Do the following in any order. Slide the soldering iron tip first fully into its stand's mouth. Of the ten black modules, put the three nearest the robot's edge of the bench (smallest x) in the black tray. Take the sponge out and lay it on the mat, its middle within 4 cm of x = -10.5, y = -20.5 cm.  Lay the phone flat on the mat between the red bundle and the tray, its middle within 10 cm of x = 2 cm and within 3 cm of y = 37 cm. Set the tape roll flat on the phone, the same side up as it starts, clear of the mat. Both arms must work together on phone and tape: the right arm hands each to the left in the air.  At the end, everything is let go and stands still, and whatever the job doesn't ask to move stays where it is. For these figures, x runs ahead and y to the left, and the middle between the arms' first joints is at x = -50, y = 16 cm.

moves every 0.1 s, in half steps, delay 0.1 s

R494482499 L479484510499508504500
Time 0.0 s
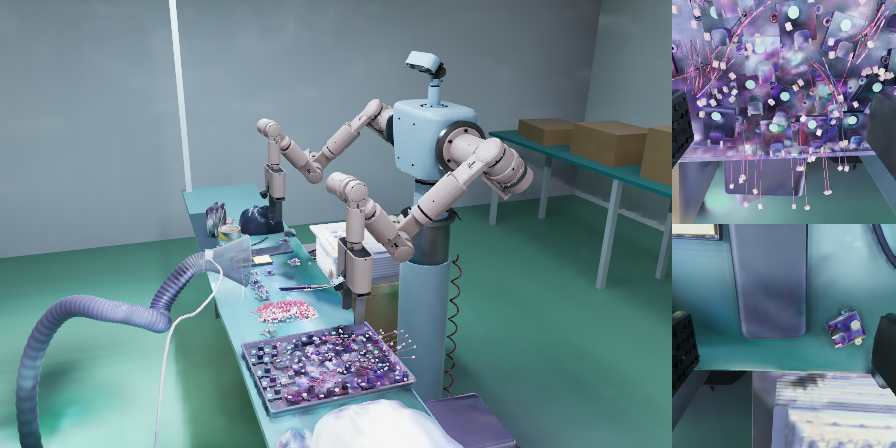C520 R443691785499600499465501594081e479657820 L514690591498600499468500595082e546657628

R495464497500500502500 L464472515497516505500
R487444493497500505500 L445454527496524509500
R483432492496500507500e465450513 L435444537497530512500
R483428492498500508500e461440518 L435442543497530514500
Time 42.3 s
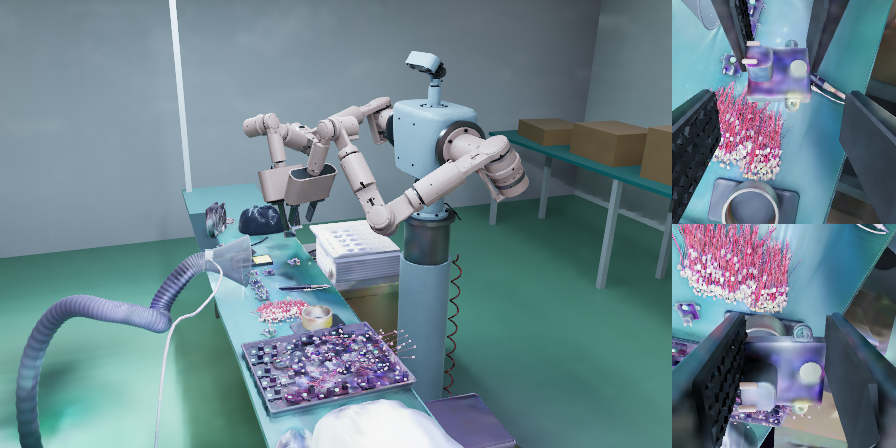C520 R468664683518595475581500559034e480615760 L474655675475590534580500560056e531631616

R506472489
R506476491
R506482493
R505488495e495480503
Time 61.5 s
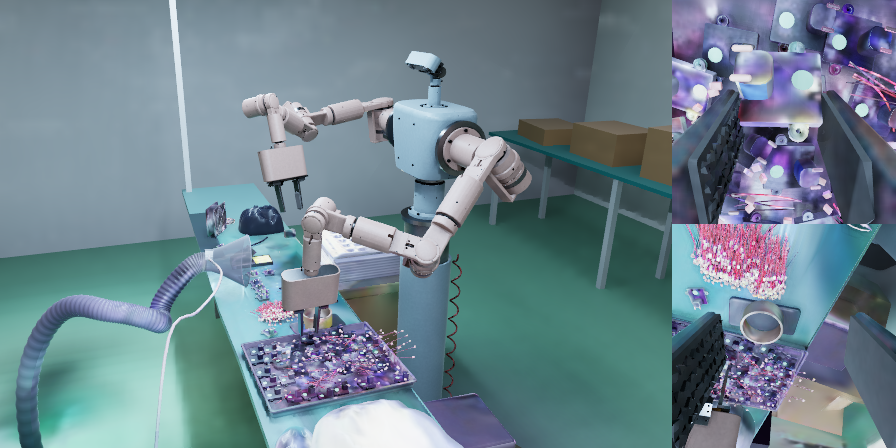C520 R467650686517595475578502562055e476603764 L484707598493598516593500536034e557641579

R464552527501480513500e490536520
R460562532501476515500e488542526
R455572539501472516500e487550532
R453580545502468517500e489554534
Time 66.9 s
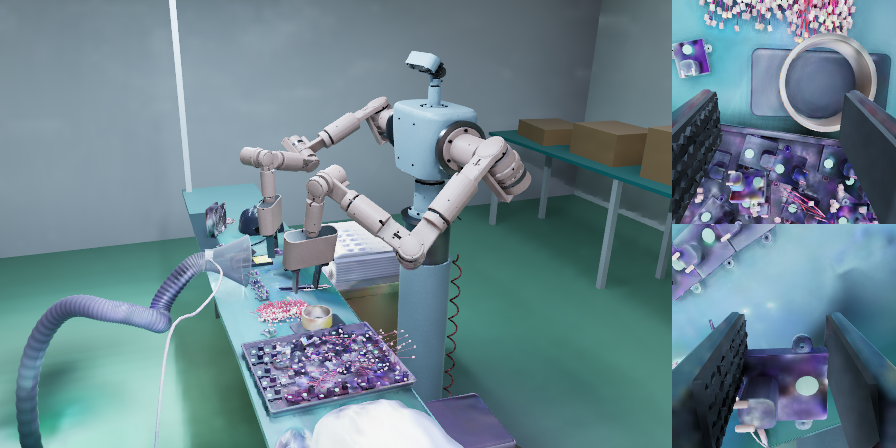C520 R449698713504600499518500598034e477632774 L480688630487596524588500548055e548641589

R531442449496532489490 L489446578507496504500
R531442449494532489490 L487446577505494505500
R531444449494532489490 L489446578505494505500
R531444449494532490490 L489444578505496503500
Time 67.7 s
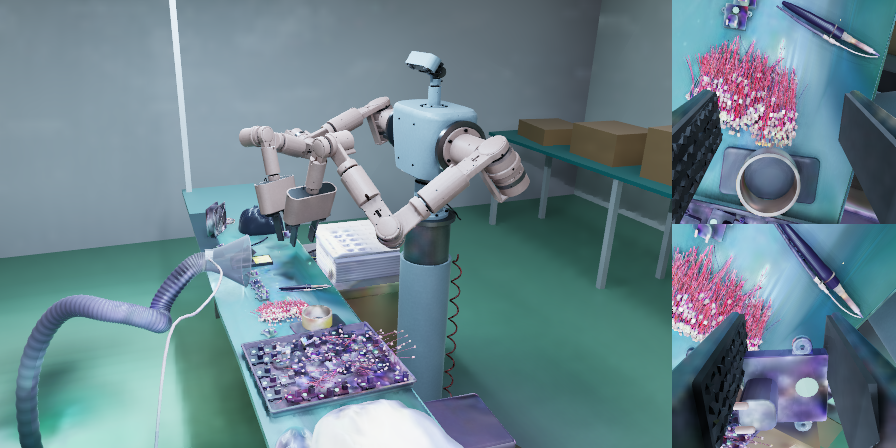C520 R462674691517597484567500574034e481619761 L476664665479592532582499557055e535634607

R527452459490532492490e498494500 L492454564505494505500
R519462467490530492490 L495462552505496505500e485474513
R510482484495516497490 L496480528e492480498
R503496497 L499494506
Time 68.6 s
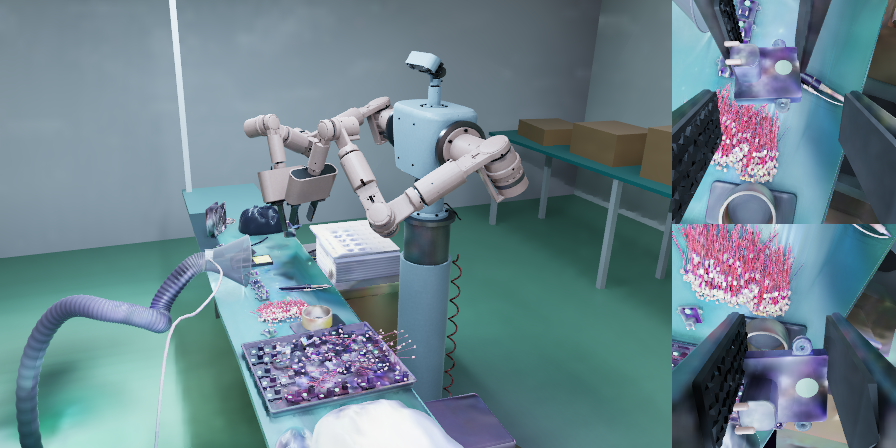C520 R467665684517595475581501559034e481619759 L474656677475590535581500559055e531629613

R507496504
R507488497
R508476493
R508474491e494472501
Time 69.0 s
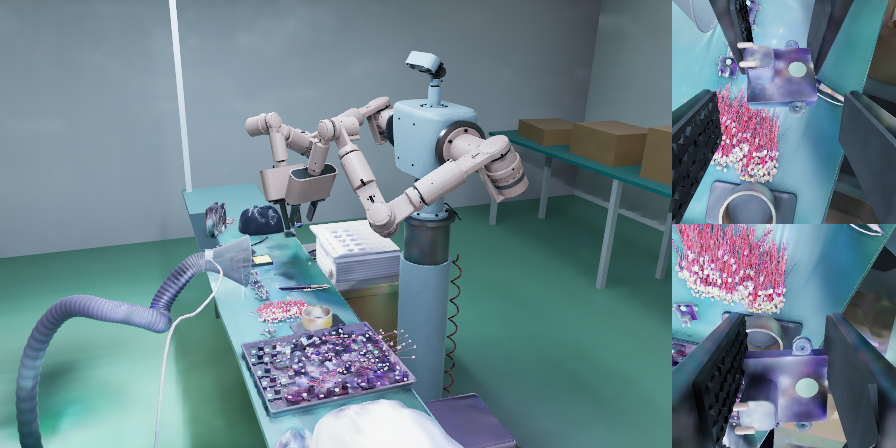C520 R468663684517595475581501559034e481618759 L474656677475590535581500559055e531629613

R506476491e491472502
R503482495
R503486495
R500494498
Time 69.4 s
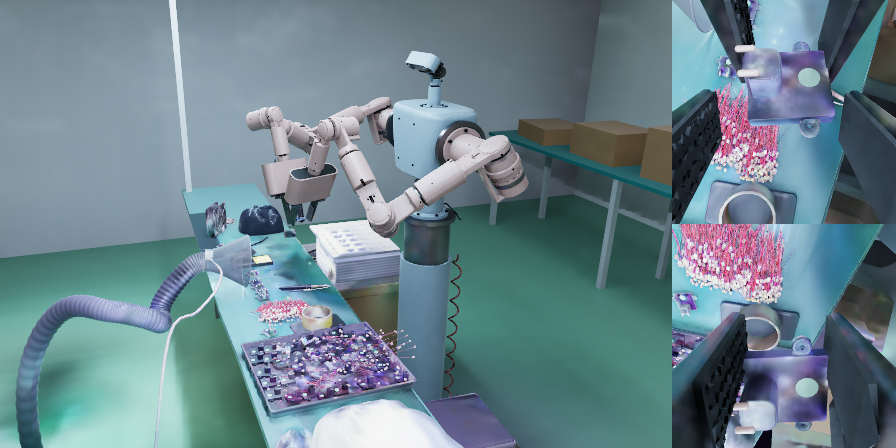C520 R470659683518595475581500559034e481614759 L474656677475590535581500559055e531629613

hold
hold
hold
L500500500500500500460
L500500500500500500460
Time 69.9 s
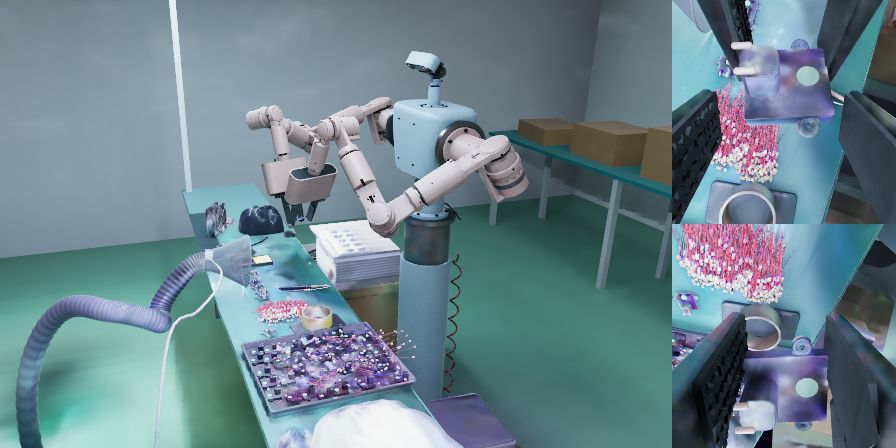C520 R470659683517595475581501558034e481614759 L475656677475590535581500559034e531629613

L498500500500500500466
L500500500500500500467
L500500500500500500466
hold
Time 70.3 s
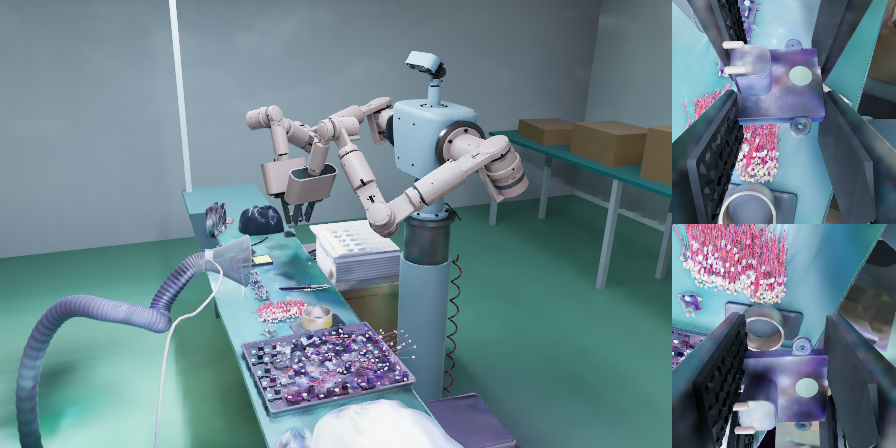C520 R470659683517595475581501558034e481614759 L474656677475590535581500559034e531629613

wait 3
R500500500500500500517
R500500500500500500517
R500500500500500500510
hold
hold
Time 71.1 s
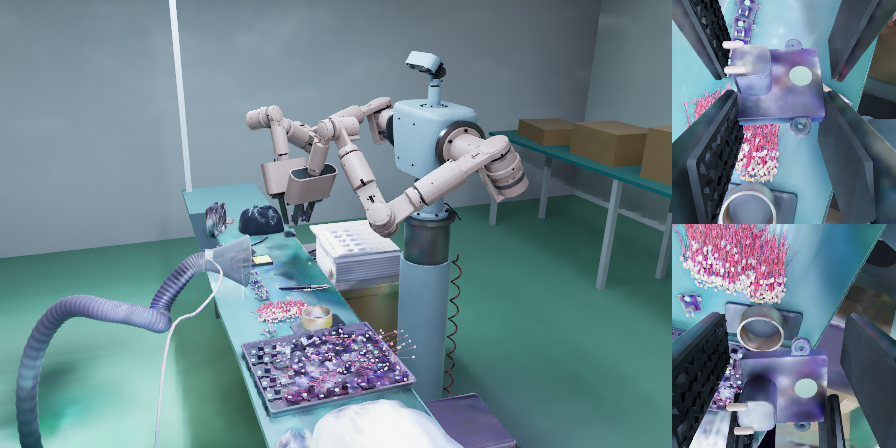C520 R470659683517595475581501558051e481614759 L474656677475590535581500559034e531629613

hold
R500492502
R497484503
R494474509
R493466513
R490466520500500500492
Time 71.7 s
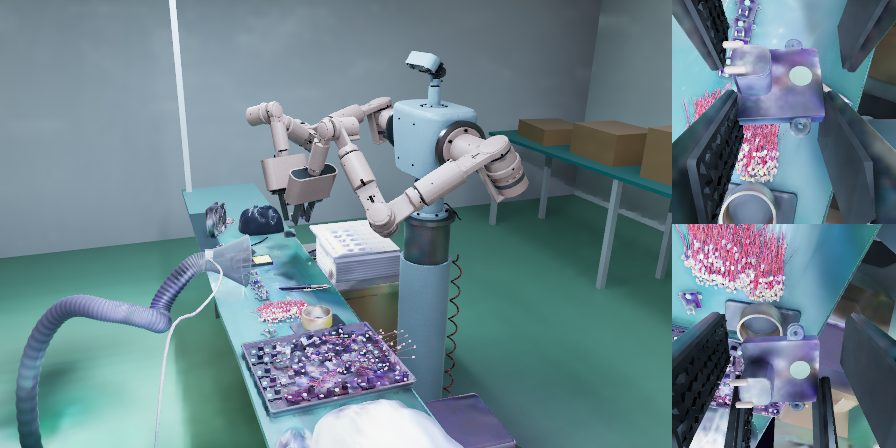C520 R470655684518595475581501559051e480611759 L474656677475590535581500559034e531629613

R486468528500500500492
R490480516e484484519
R495494505e489490512
hold
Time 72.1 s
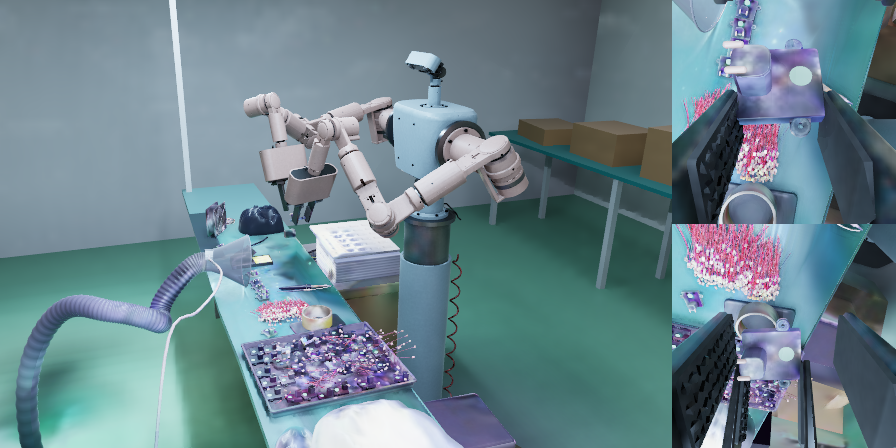C520 R469649688519595475580500560045e478608761 L474656677475590535581500559034e531629613

hold
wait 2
L500508490e506508493
L505534460500504498490e518524471
L509566422498508498490e536544446
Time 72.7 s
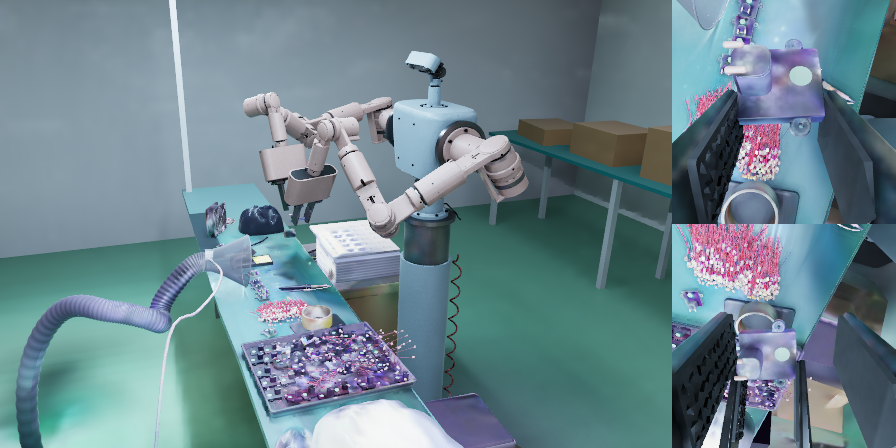C520 R469649688519595475580500560044e478608762 L474657674475591534581500558034e533630611

L520596390497508495490e555560426
L535616364495510495490e574568412
L553628348493512494490e592566405
L569628341491512492490e604560406
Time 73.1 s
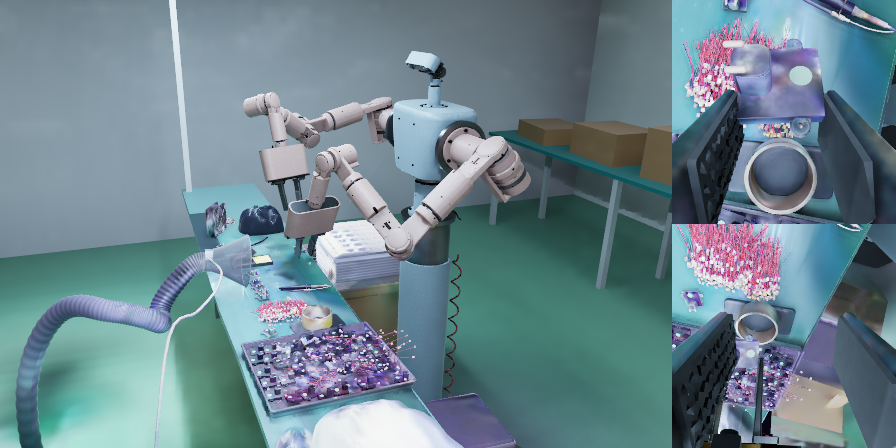C520 R469649688519595475580500560044e478608762 L479677650480592533587501550034e545641596

L583620344490514492490e609548413
L588604357489514494490e607534423
L586584377489512494490e596522435
L571562407491510496490e576512453
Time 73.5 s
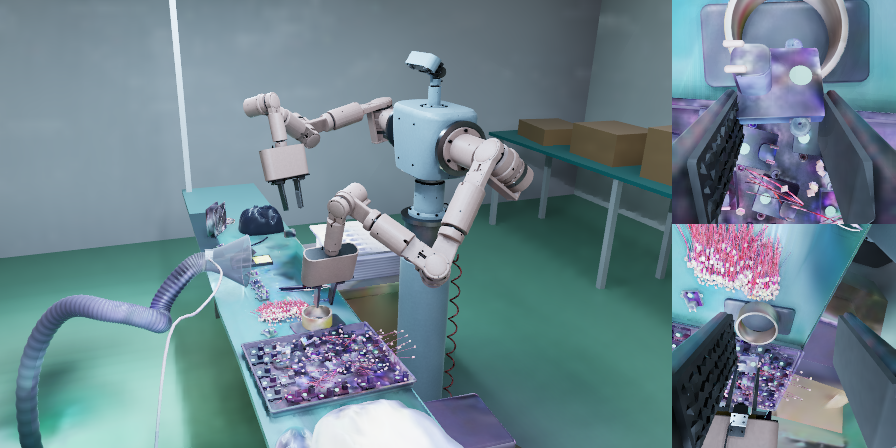C520 R469649688519595475580500560044e478608762 L495700620488595528592500539034e565651579

L545536444495506497490e547506473
L519514478e519502490
L505502495
hold
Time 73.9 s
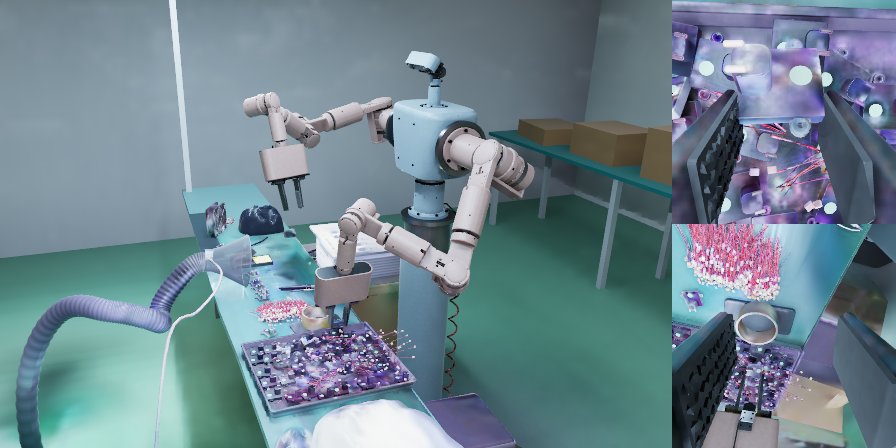C520 R468649688519595475580500560044e477608762 L503707610491596525593500536034e574652573

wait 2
R498502500e500502502
R493508505500496502500e497508505
R483518513497490503500e494516511
R473528519497486505500e490524516
R465538527498484508500e489530522
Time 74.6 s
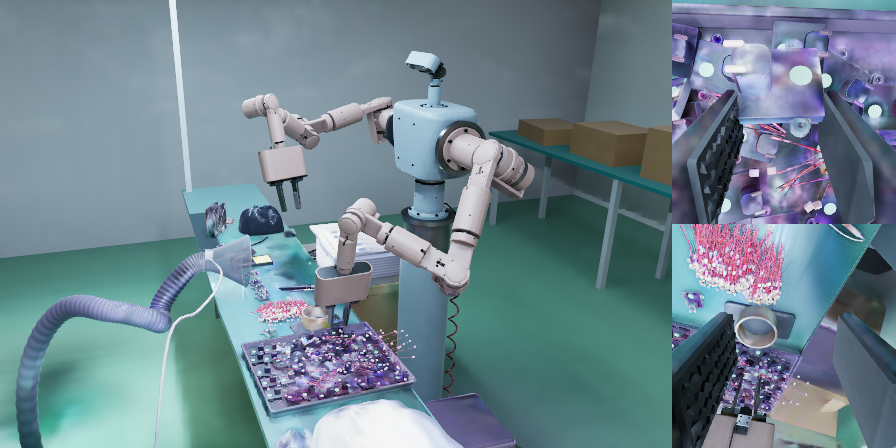C520 R466651689518595475577502564044e477610763 L503707610491596525593500536034e574652573

R460544532498480510500e488534528
R457554540498476510500e487540532
R455562548498474510500e486546536
R453568555499472512500e487550540
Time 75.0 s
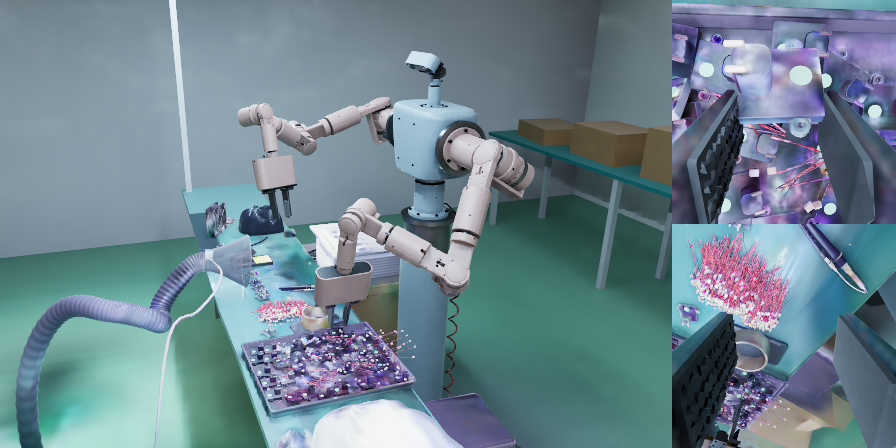C520 R458661697515596476564509577044e474617769 L503707610491596525593500536034e574652573

R452572561501470513500e491550543
R453576566501468513500e492552545
R456578572503466513500e495554550
R458580579505466513500e497552553
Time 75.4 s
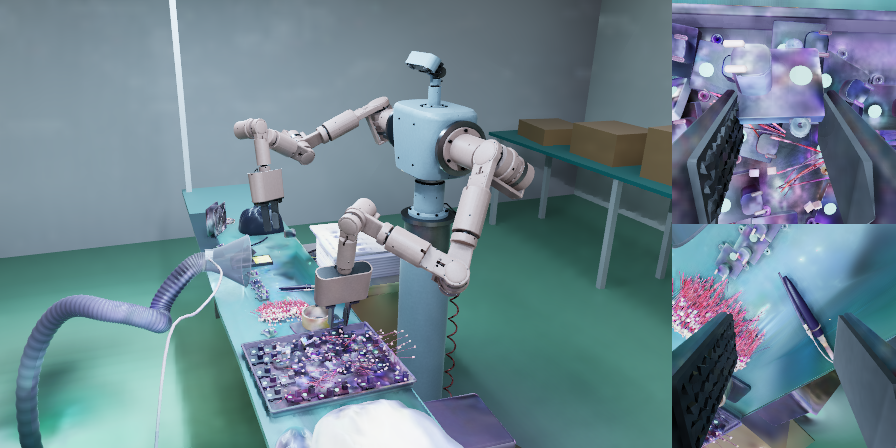C520 R448676709511597479540515590044e472628778 L503707610491596525593500536034e574652573

R462580582506466511500e501552553
R465580585508464512500e503552554
R472576584508464510500e505548552
R478572585508466510500e507546553
